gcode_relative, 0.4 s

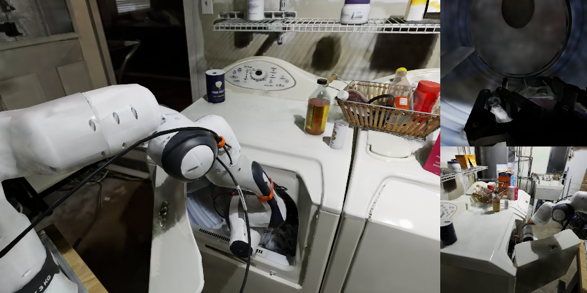R 736 -32 -303, 88 37 -30, 39 -92 1, 89. Camera 38 -449 452, 63 57 -52, 65 -76 -3

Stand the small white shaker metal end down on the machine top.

G91 G1 X-39.1 Y-19.1 Z20.3 A0.2 B-0.2 C3.7 S89.4
